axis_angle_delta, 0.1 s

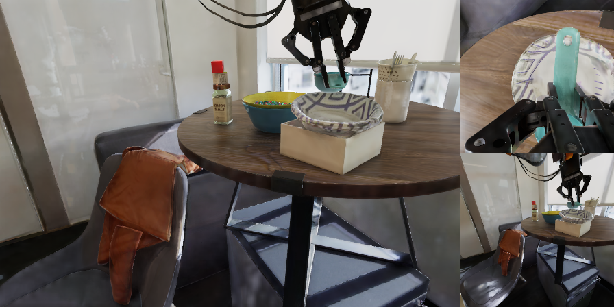R 544 -480 147, 9 -26 -96, -37 89 -28, 22. Camera 70 -618 209, 74 56 -37, 59 -81 -5

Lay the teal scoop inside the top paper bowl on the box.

position: -0.5 -0.6 -0.1; rotation: -0.02 0.26 -0.97 1.0; gripper: 0.0
